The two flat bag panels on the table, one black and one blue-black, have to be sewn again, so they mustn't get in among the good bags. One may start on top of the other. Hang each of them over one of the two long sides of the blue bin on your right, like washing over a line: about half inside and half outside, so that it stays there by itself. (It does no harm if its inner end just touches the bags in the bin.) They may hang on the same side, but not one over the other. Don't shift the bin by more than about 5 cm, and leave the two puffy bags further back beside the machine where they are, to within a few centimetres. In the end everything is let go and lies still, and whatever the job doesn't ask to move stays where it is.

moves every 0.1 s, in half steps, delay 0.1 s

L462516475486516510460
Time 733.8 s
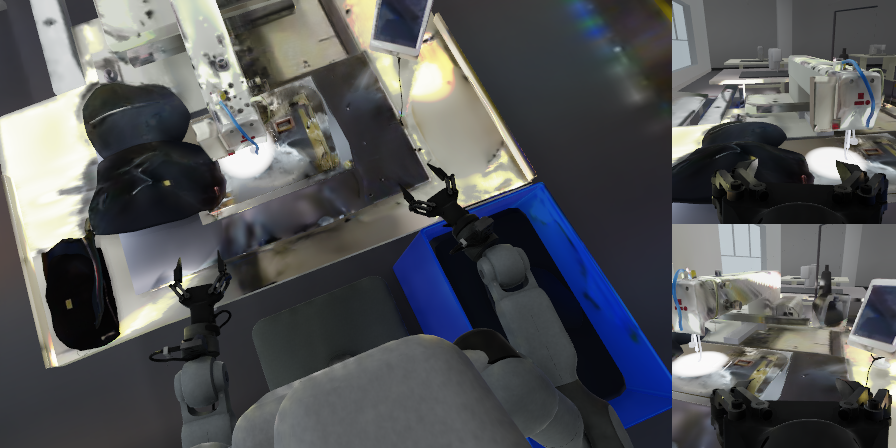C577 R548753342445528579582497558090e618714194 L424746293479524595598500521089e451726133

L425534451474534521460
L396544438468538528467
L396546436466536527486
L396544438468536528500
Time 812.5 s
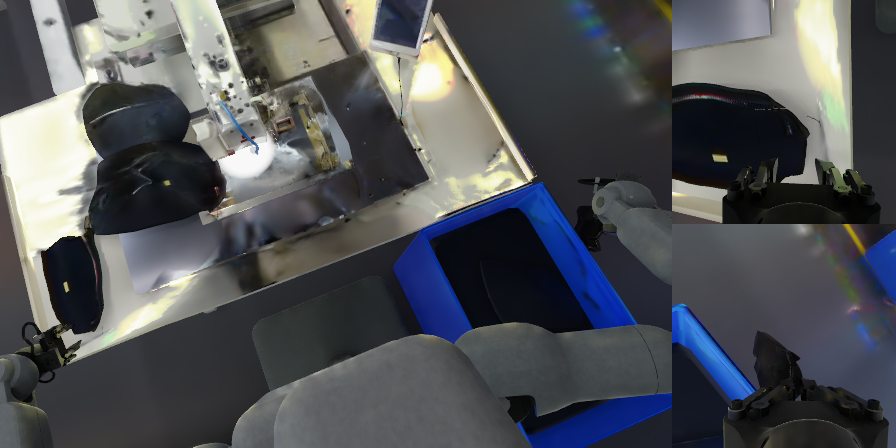C577 R678770314549586515586455476009e640636242 L332792244489594534532535412045e388693151

R437508499514512502491
R434514504515516505491
R433518506517518505491
R434524509519512506491
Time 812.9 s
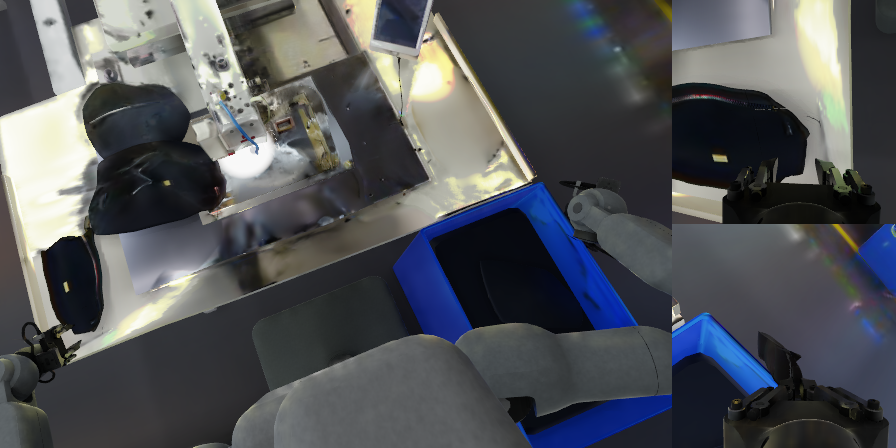C577 R667772315550584519582460460009e641637242 L332792244489594534532535412045e388693151

R435528507521506507491
R460520500511502506491
R467520498507498504491
R469520505513500504491
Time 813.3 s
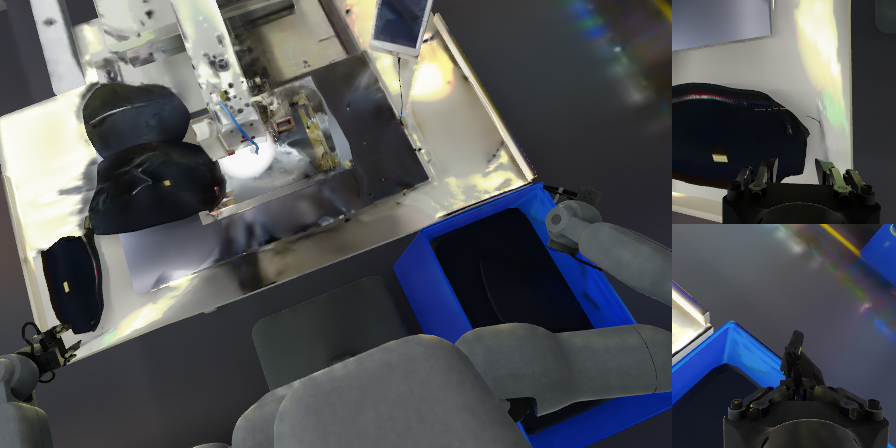C577 R658776317549583528582467454009e641639243 L332792244489594534532535412045e388693151

R462524501511498506491
R475516500505498504491
R479514500505500504491
R480512502508500502491
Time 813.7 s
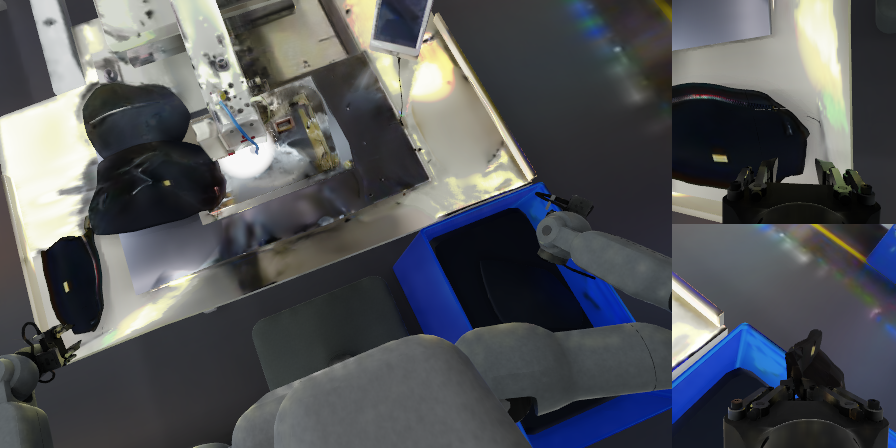C577 R654779318547582533583472451009e641640244 L332792244489594534532535412045e388693151

R479514502505498504491
R480514502503498503491
R483512501504500501491
R481512500506500502491
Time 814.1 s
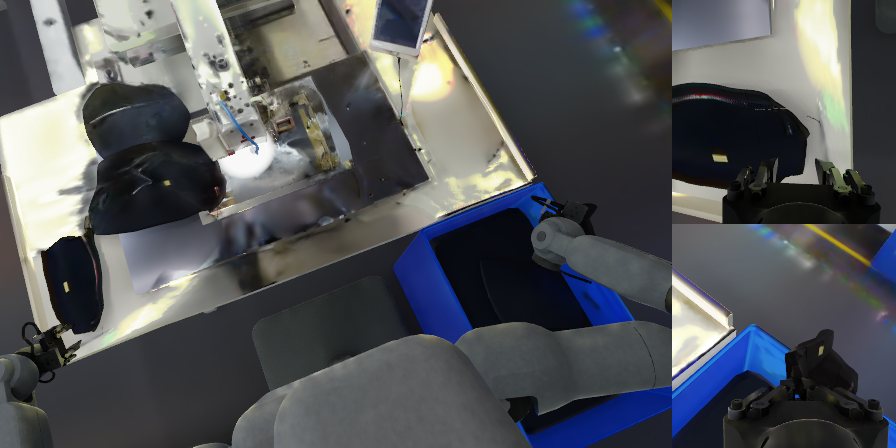C577 R651781318546581537583475451009e641641245 L332792244489594534532535412045e388693151

R481512500505498504491
R488508498
R494504498
R496502499
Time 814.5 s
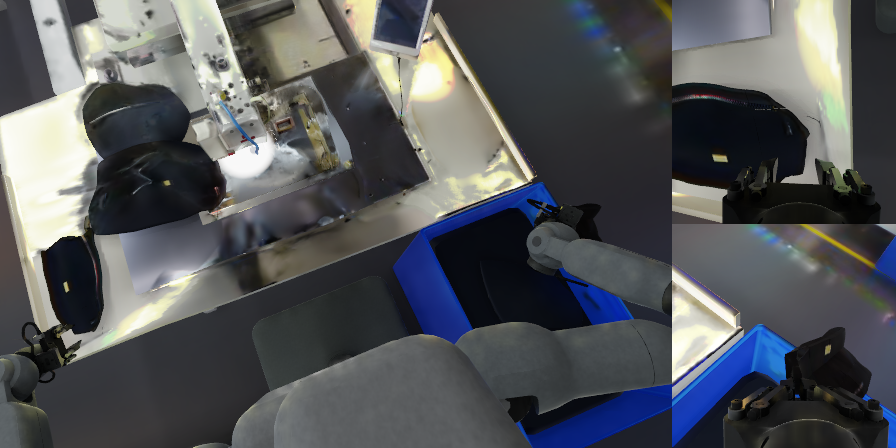C577 R649782319544581539584478451009e641642245 L332792244489594534532535412045e388693151

R496502499
R496502499
R498502499
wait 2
R503506484502498501491
R505510470501494503491
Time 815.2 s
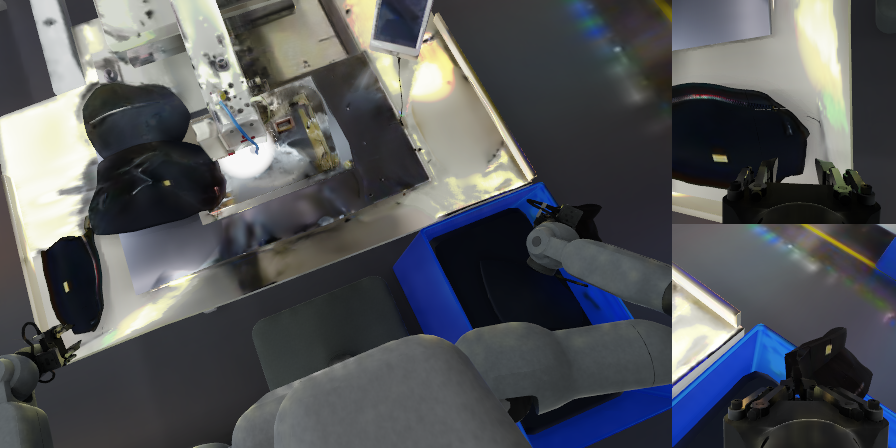C577 R648782318544581540584478451009e641642245 L332792244489594534532535412045e388693151

R511514457496488499491
R514512456493486496491
R509518457485480493491
R507520458480476490491
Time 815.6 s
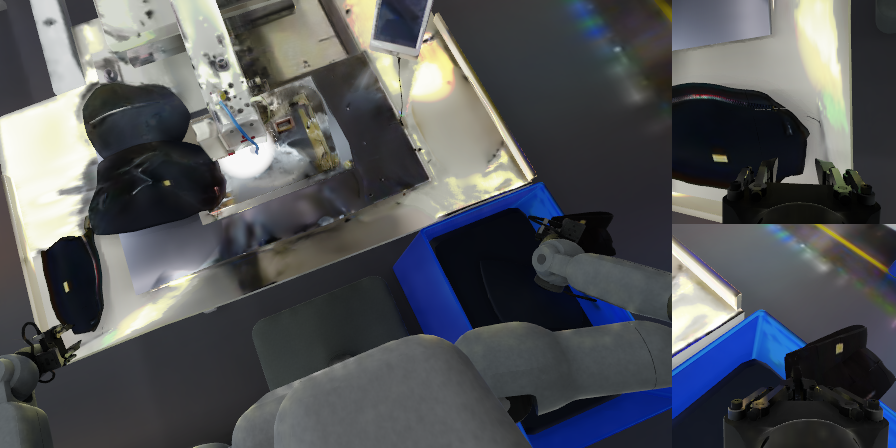C577 R649785311540582542589476461009e641639245 L332792244489594534532535412045e388693151

R508522463478474491491
R504524466475474492491
R505522472475476492491
R501524477476476497491
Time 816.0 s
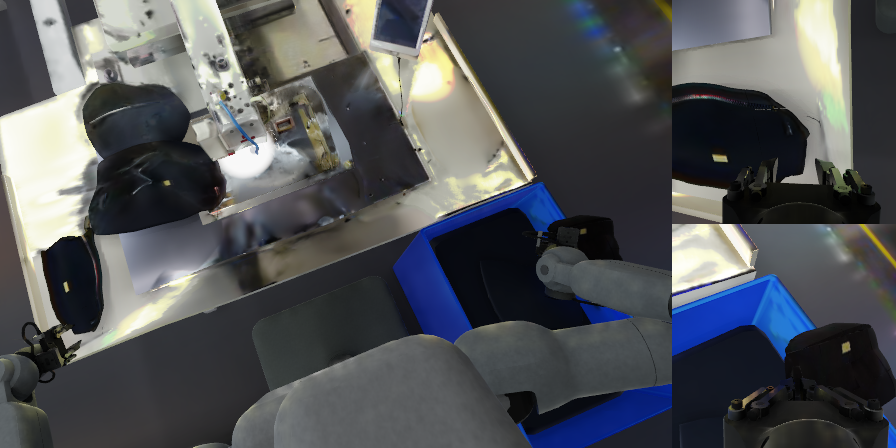C577 R650790302538586534592466483009e640638247 L332792244489594534532535412045e388693151

R500528479476476497491
R505528478474476496491
R498534485489482509491
R500530494503490518491
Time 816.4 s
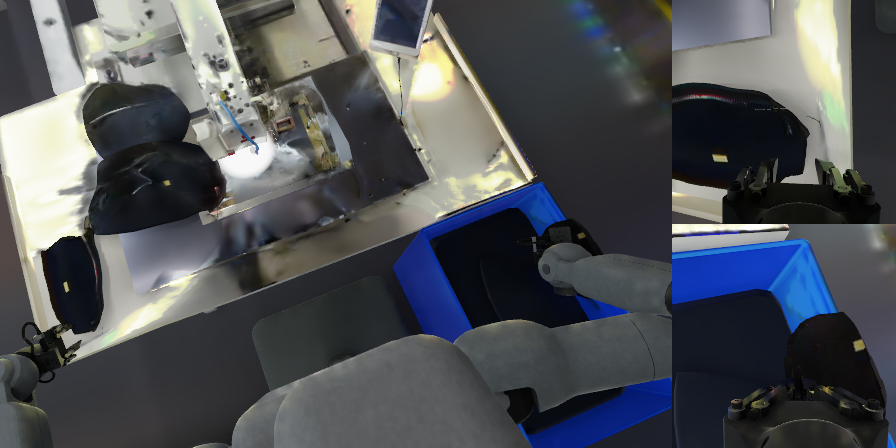C577 R649797298530591527594467507009e640639249 L332792244489594534532535412045e388693151

R509526484502496515491
R510520488503498511491
R508518494505498510491
R504516493503498509491
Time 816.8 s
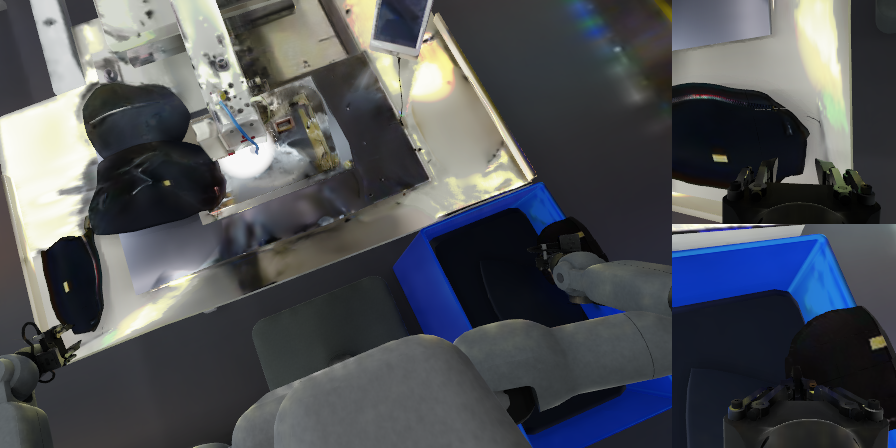C577 R649801296521593529597476509009e640639250 L332792244489594534532535412045e388693151

R504516493501498509491
R503514497503498509491
R505514497504500508491
R506512495502500507491
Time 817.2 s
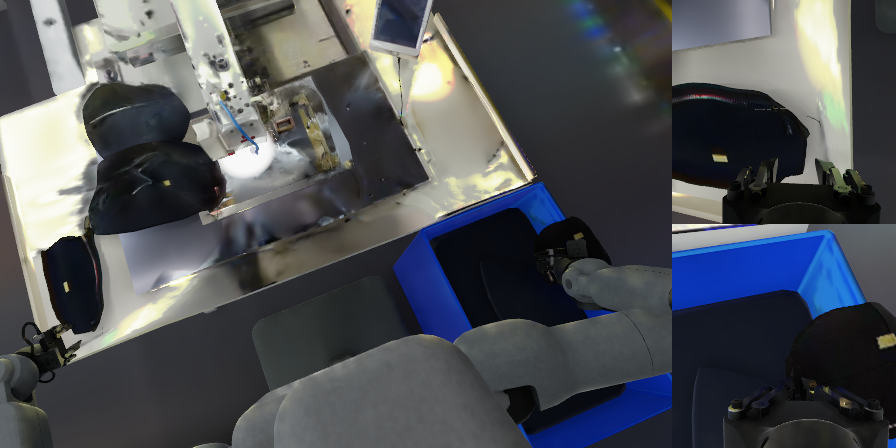C577 R649804295513594532598483510009e640640251 L332792244489594534532535412045e388693151

R503508497
R504502499
hold
hold
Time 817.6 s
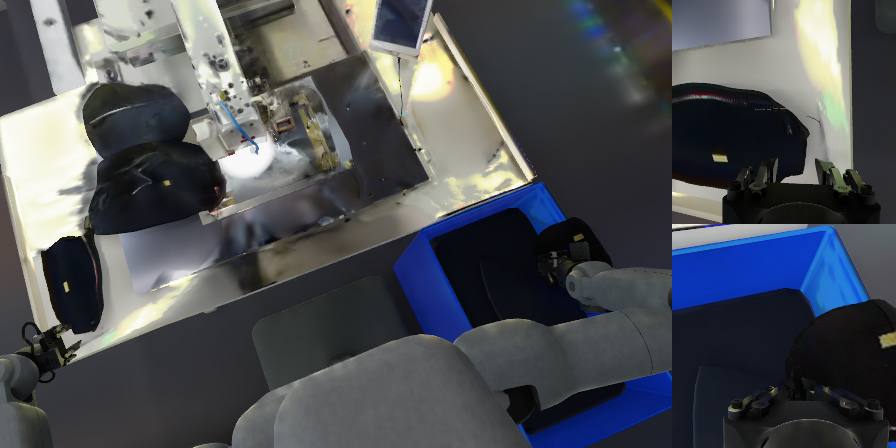C577 R649805294511594532598485510009e640641252 L332792244489594534532535412045e388693151

hold
hold
R497480501501500498536
R496460501501500498536
R497438510504492495529
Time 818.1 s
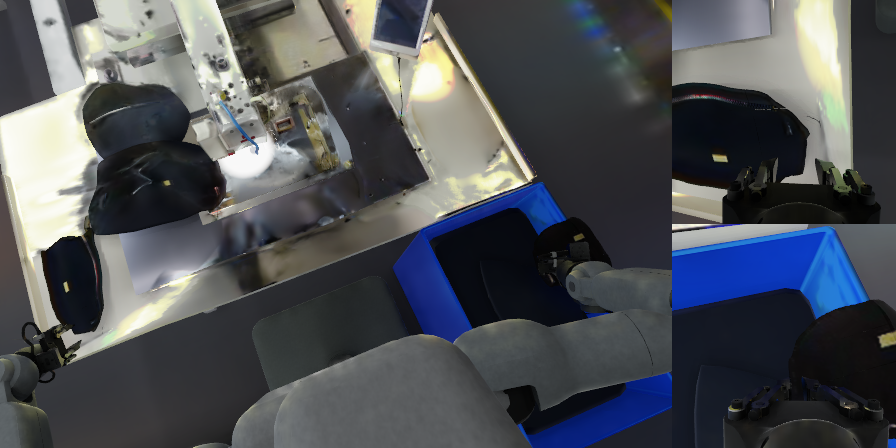C577 R648802294511594532598485510034e639638250 L332792244489594534532535412045e388693151

R505428518506484487510
R511414531509476480500
R513404540510470476500
R517402547510468474500
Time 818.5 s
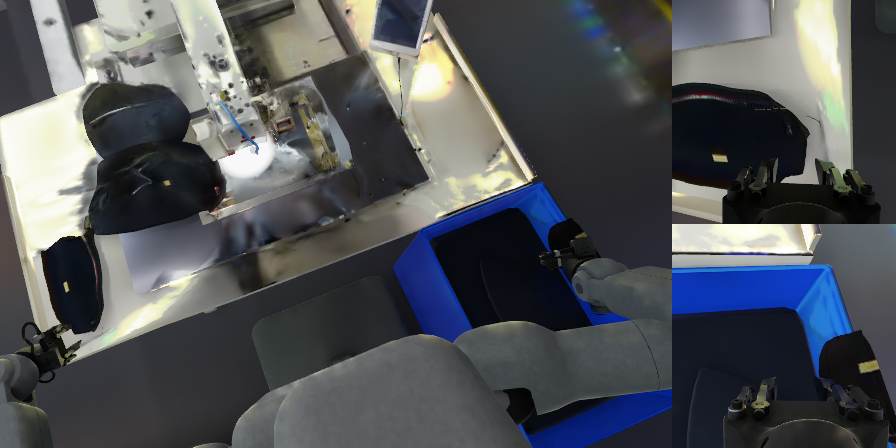C577 R649786300517590539592472526043e637628244 L332792244489594534532535412045e388693151

R517404552510468474500
R517410560512468474500
R518416569513466473500
R519424579512466474500
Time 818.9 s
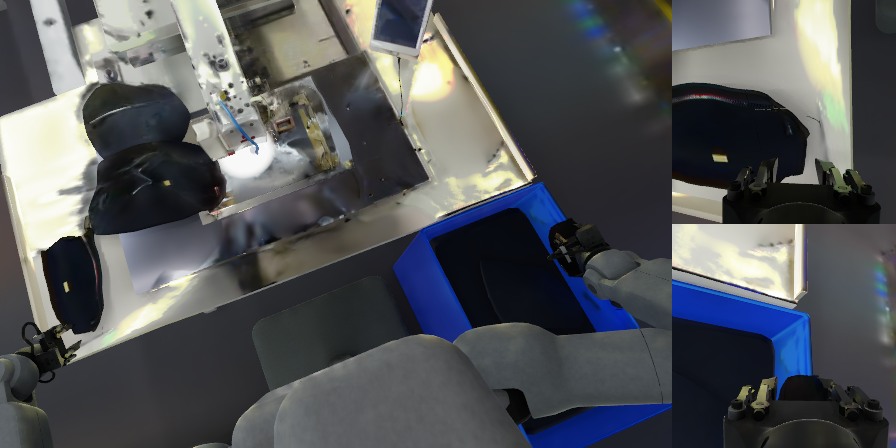C577 R653769312522583551576453544043e633618240 L332792244489594534532535412045e388693151

R517430587514466477500
R521432593514466475500
R521434595514468475500
R519434598516466476500
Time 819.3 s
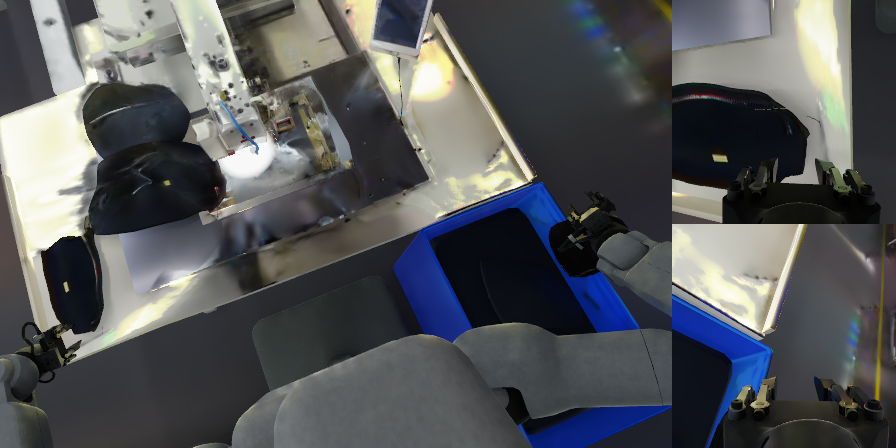C577 R657755331521574564554437556043e631616240 L332792244489594534532535412045e388693151

R517434598516466476500
R514462557509482486500
R506486521503496497500
hold
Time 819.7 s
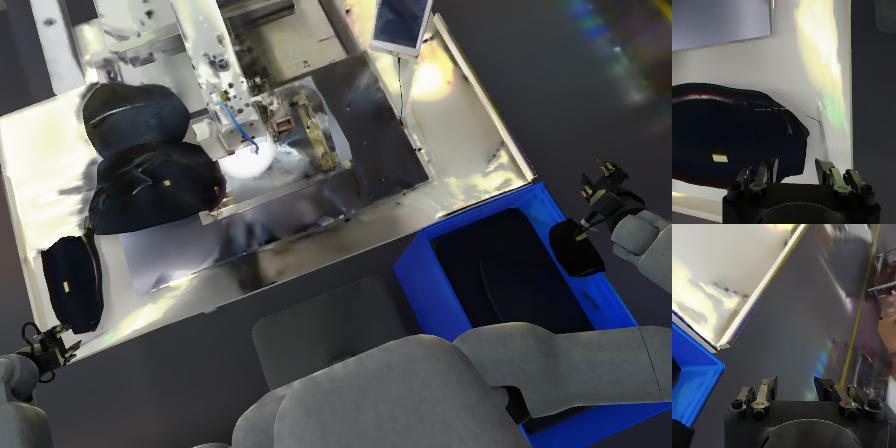C577 R659747343518568571538428558043e631616241 L332792244489594534532535412045e388694151

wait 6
L501504504
L501510509498498499500
L501512509
L500510508500496500500
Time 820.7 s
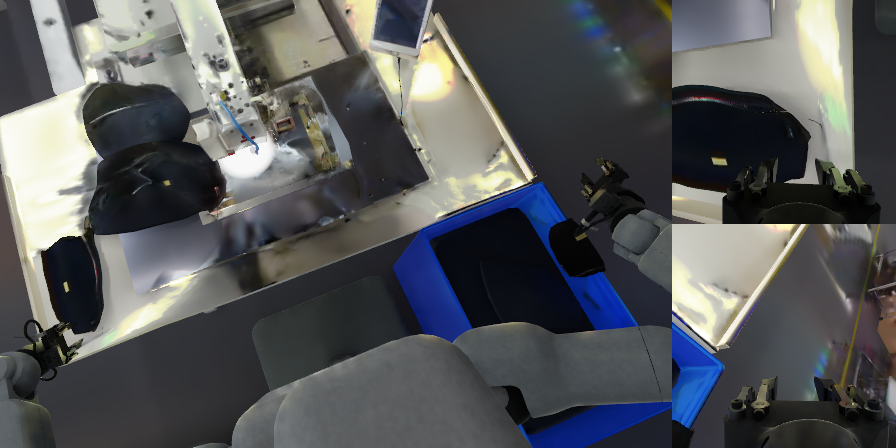C577 R659747343518567572538428558043e631616241 L332794246490594533532535412045e388695152

L498508506
L498508506
L498510506500496500500
L500512506
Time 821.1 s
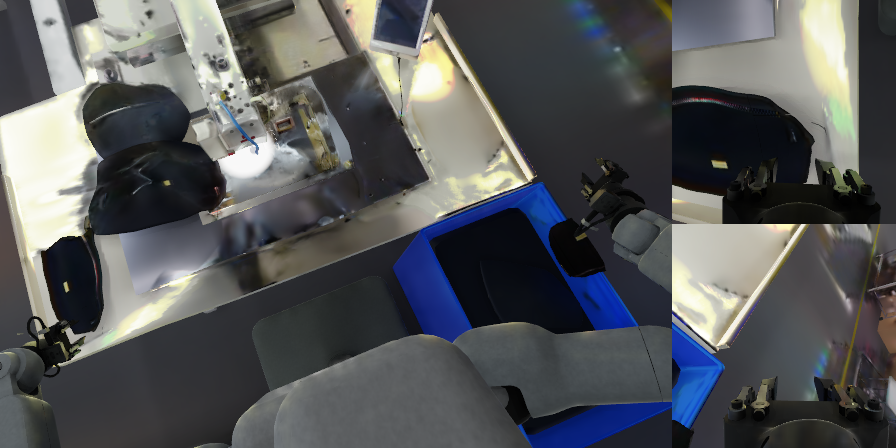C577 R659747343518567572538428558043e631616241 L332796247489594533534535413045e388697154

L500510506
L498510506
L497514503
L498516499
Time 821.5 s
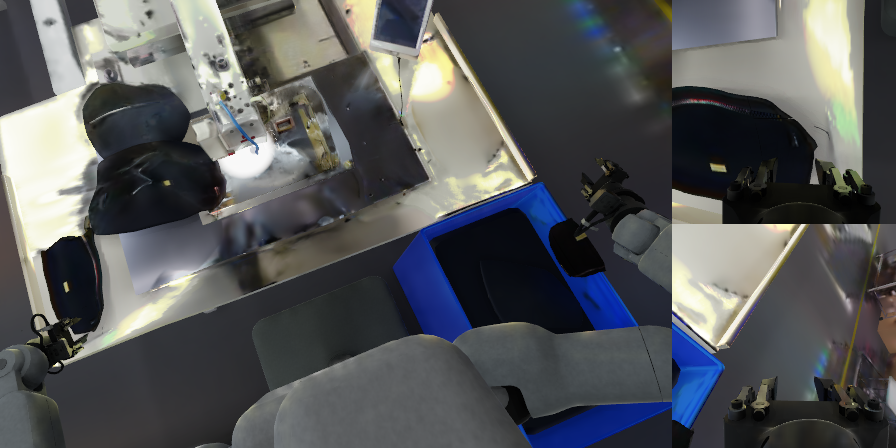C577 R659747343518567572538428558043e631616241 L333798248489594533535535413045e388699155

L498514499
L497512501
L497512501
L500512500
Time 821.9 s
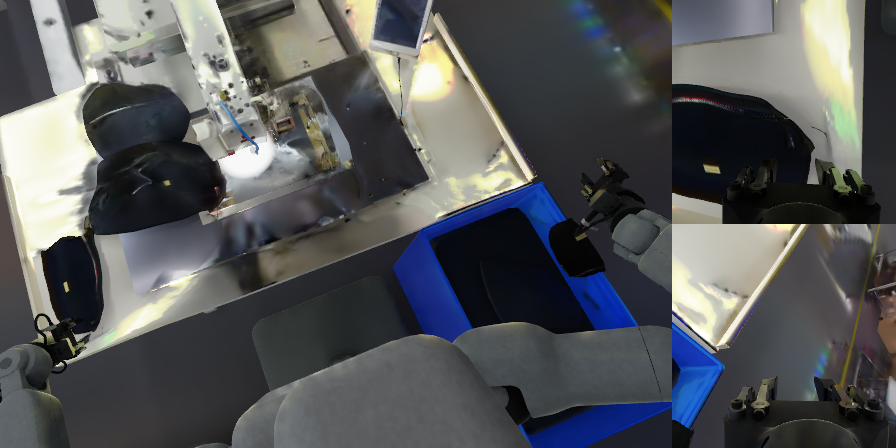C577 R659747343518567572538428558043e631616241 L332801248489594533535535413045e389701156

L500514500
L500500500
L500500500500500500500
hold
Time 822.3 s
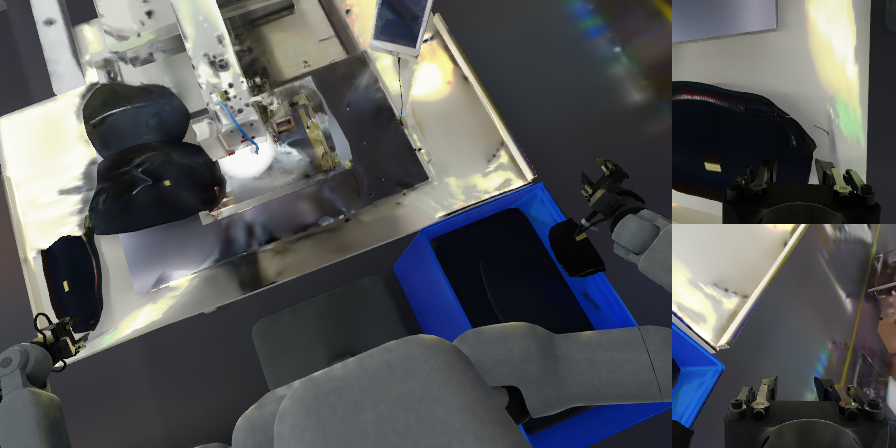C577 R659747343518567572538428558043e631616241 L331801249488593533535535413045e389701156

hold
hold
L501502498500500500460
L500504500500500500460
L499502502500500500468
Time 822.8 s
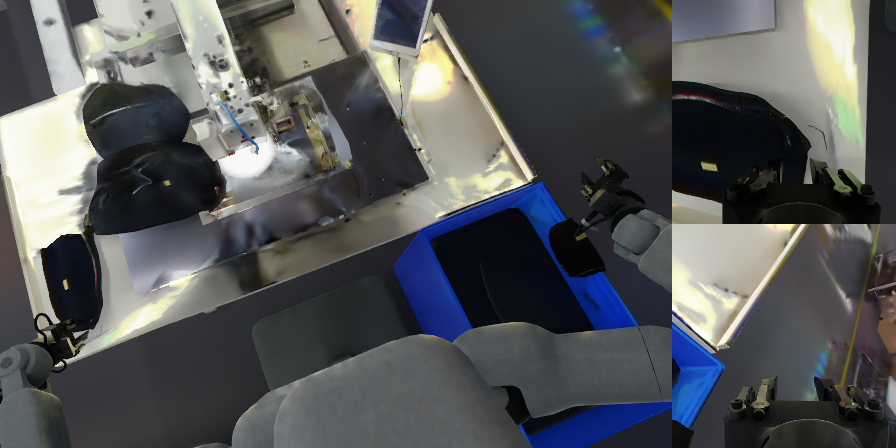C577 R659747343518567572538428558043e631616241 L332801249488594533535535413012e389701156

L499500502500500500488
L499498502500500500490
L500498500500500500490
L500500500500500500490
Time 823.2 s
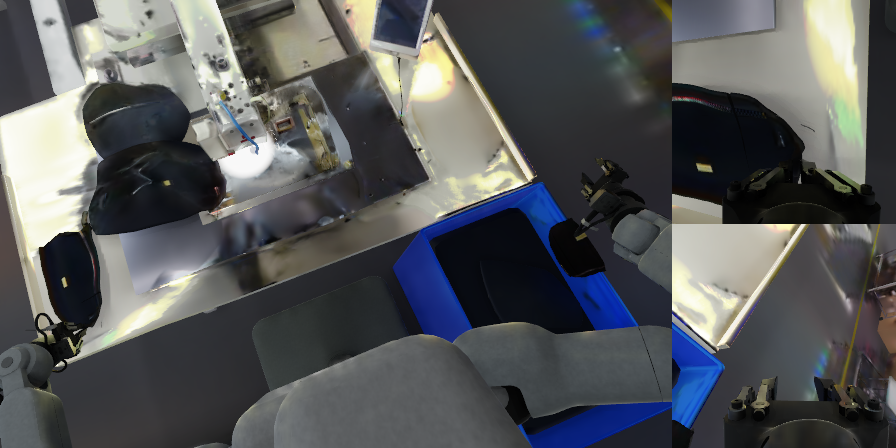C577 R659747343518567572538428558043e631616241 L332801249488593533535535413010e389702156

hold
L500502500
L499506502
L499508502
L500500500
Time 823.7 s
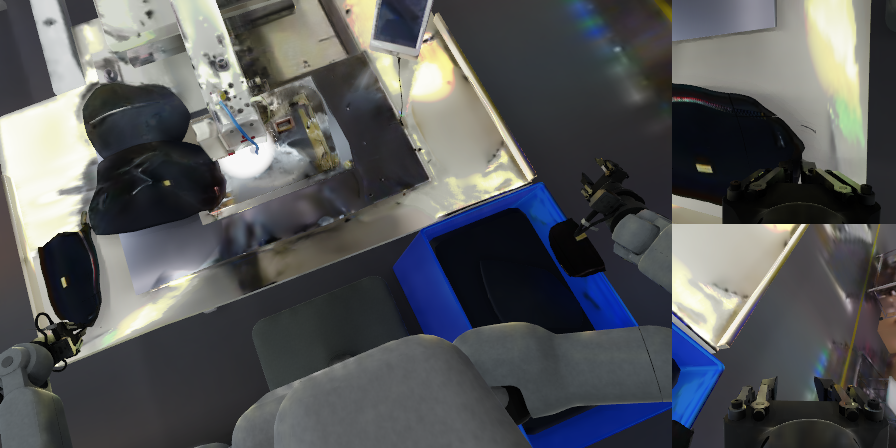C577 R659747343518567572538428558043e631616241 L331802249488593533535536413010e389702157

L500500500
hold
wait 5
L499456510515500507491
L495412522528500511491
